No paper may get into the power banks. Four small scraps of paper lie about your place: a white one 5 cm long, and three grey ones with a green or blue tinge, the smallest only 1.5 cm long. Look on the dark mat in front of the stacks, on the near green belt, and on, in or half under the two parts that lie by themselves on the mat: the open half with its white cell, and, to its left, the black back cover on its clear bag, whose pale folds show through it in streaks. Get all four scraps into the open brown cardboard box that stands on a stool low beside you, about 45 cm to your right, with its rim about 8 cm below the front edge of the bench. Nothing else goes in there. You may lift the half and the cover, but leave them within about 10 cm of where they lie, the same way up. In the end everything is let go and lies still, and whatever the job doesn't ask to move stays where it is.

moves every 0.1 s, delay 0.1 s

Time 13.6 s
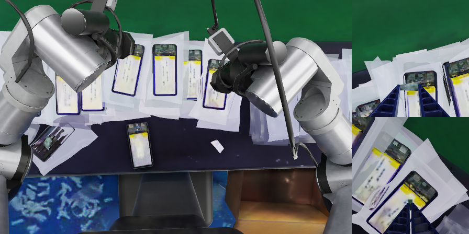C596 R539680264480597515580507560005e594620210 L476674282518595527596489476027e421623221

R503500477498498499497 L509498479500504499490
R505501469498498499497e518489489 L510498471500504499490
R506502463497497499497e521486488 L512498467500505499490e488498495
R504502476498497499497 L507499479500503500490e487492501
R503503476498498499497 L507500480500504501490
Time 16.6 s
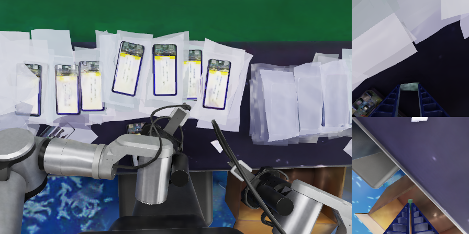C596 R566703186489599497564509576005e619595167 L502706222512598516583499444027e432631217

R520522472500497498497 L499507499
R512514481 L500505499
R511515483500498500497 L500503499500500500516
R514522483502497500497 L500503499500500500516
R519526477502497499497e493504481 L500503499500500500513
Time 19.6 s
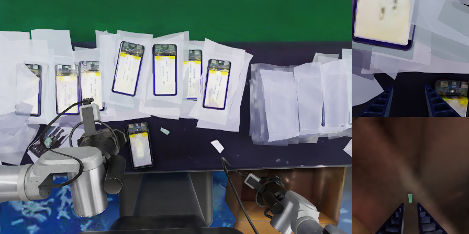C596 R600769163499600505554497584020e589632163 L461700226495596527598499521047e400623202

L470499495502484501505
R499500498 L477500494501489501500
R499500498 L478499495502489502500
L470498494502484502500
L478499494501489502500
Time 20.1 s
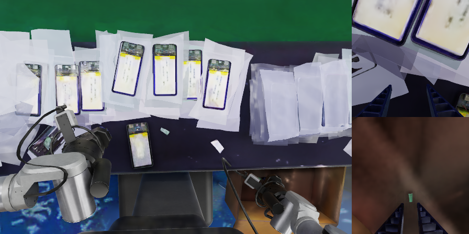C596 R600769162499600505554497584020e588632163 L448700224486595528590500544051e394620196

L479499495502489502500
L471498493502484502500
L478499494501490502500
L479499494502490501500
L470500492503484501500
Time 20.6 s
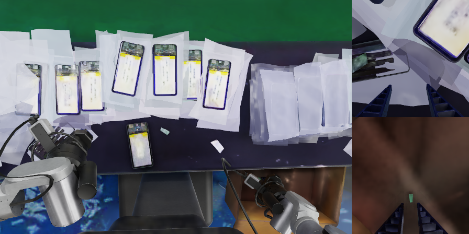C596 R600769162499600505554497584020e588632163 L435699221477593527578501562051e389617189

L478500493501489502500
L481501494501490502500
L477503493502487501500
L476504492502488502500
L482504494501491502500
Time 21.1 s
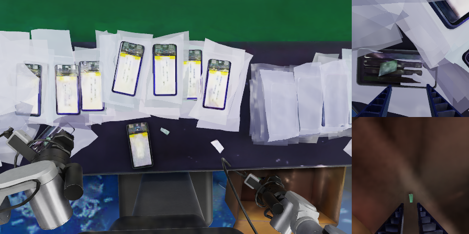C596 R600769162499600505554497584020e588632163 L423700217469592524562501579051e385612184

L485505495501493501500
L487505496501494501500
L490504496501495501500
L492503498501496501500
L493502498500497501500
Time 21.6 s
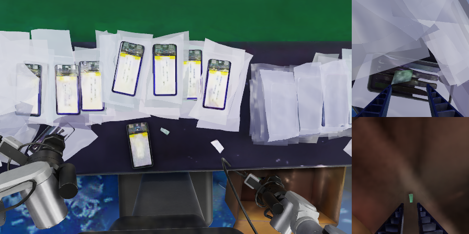C596 R600769162499600505554497584020e588632163 L417702215464591522552500585051e384611181

L493502498500497500500
L493502497500497500500
L493503497500497501500
L495502498
L498501499
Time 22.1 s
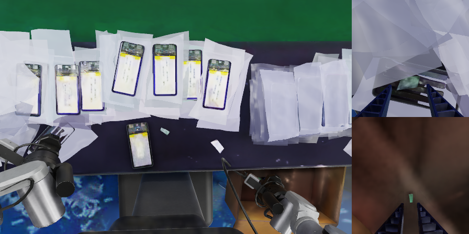C596 R600769162499600505554497584020e589631162 L414703214463591520548500587051e383610180

hold
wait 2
R492482499501499504500
R484464497501497507500
R477453496500497508500
R468451499500498508500
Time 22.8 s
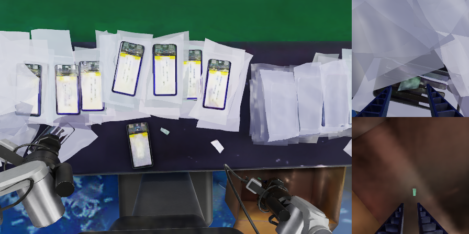C596 R598762162495600505552498586020e597624158 L414703214463591520548500588051e383610180

R466452500499499507500
R466453502498499506500
R464454507498500505500
R463455508497500504500
R463456513497500503505
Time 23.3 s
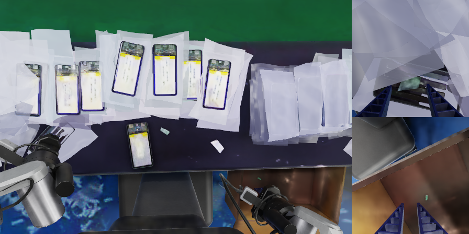C596 R580735163484599501550507587020e612603156 L414703214463591520548500588051e383610180

R463457515497501503505
R462459518497501503500
R463460520497501503500
R462462524497501503500
R462464526497501502500
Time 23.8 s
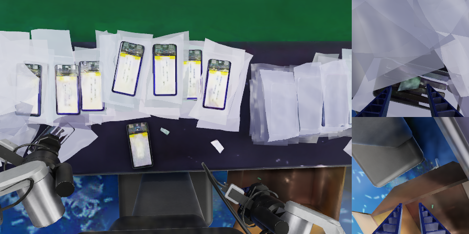C596 R561714170480598495551515585025e616598162 L414703214463591520548500588051e383610180

R466473527e495517508
R471482526500501502500e493520506
R475485524500502502500
R484491517
R484495518
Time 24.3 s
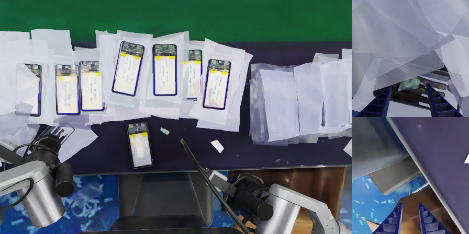C596 R547702182478597493552518584025e614606167 L414703214463591520548500588051e383610180

R480496523499501501500
R475495529
R485497520
R484499519501501500500
R480500522501502499500
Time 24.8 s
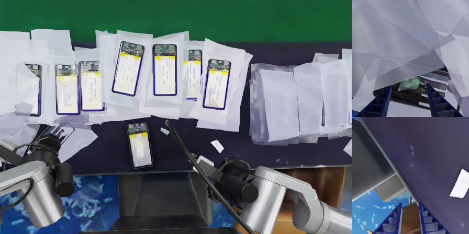C596 R537700192476597493552519583025e608617174 L414703214463591520548500588051e383610180

R476500527
R484500517
R484501518502502500500
R478502521503502499500
R474502524503501498500
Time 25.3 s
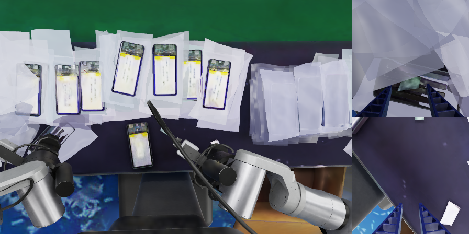C596 R526700203477597496555517582025e598627182 L414703214463591520548500588051e383610180

R483501515
R483502515503501499500
R477505518504502498500
R473504519504502498500
R482503513503501498500e482505519
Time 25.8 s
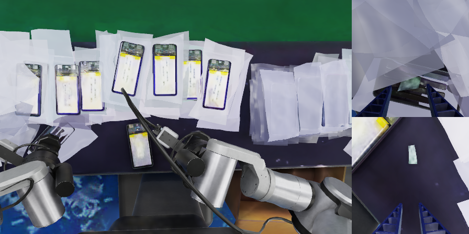C596 R514701213480598502557510581025e585635190 L414703214463591520548500588051e383610180

R486505510503500498500e486502518
R486507510503500498500
R486506509502501498500
R490505507502501498500
R493504506
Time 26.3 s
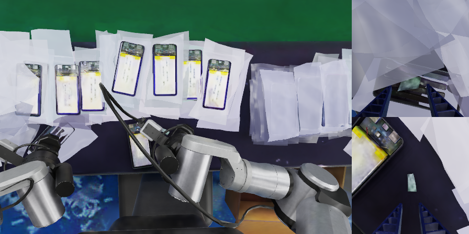C596 R506703219483598508559504581025e576637196 L414703214463591520548500588051e383610180

R494503504e496498511
R494503504501501499500e497498512
R495503505
R495503504502500500500
R495503504
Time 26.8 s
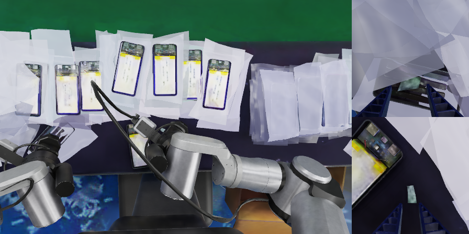C596 R503705221484598510559501580025e572637200 L414703214463591520548500588051e383610180

R496502501
hold
Re500498506
Re500498506
R502501501
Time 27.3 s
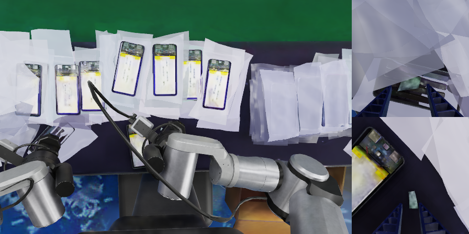C596 R501705221484598511560501580025e571637201 L414703214463591520548500588051e383610180

hold
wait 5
R501502500
R502505500
R503507499
R503507499
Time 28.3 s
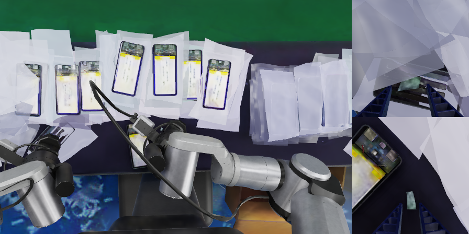C596 R502706222484598511560501580025e572637201 L414703214463591520548500588051e383610180

R502505499
R501504500
R501503500e500498506
R501502500e500498507
R500501501
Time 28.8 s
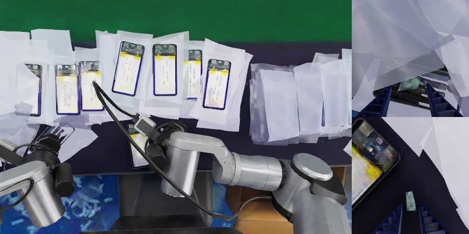C596 R503709222484598511560501580025e573637201 L414703214463591520548500588051e383610180

R500502500
hold
R500500500
hold
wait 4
R500501500500500500476
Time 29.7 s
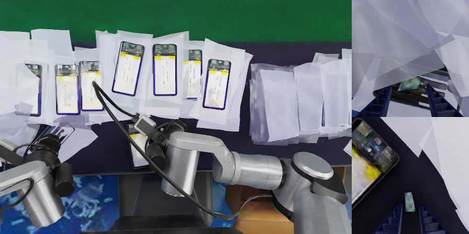C596 R503709222484598511560501580025e573636202 L414703214463591520548500588051e383610180

R500502500500500500476
R500501500500500500490
R500500500500500500490
R500496500500500500490
R500492500
R499488500
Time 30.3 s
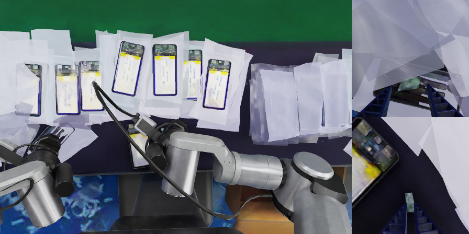C596 R503708222484598511559501580012e573636202 L414703214463591520548500588051e383610180

R499486501
R499491501e501497508
R499496501e501497506
hold
hold
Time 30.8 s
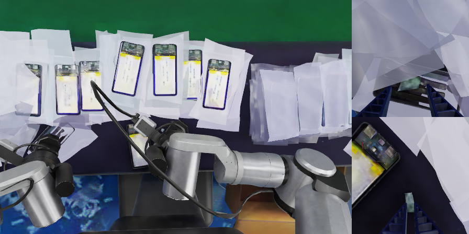C596 R503705222484598511560501580012e574635204 L414703214463591520548500588051e383610180

hold
L500502500
L500505499
L500504499
L500504498
L500505499
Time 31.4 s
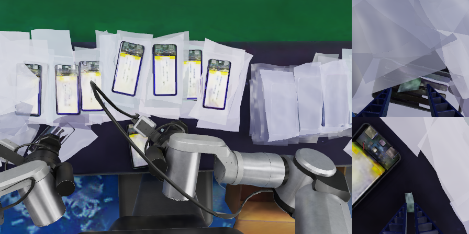C596 R503704222484598511560501580012e574635204 L413705214462590520548500588051e383610179

L500504498
L500503498
L501503499
L501503499
L501503500
